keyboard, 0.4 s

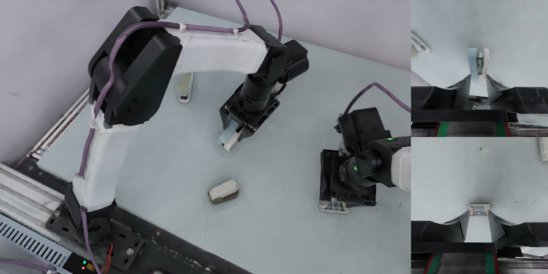R 275 673 313, 4 94 33, 99 0 -12, 48. L 70 640 469, -6 97 23, 76 19 -62, 37. Camera 704, 0 82 57, 100 0 0

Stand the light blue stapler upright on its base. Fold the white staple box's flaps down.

R> r21 s2 x1 L> d3 w14 i10 e13 j3 x11
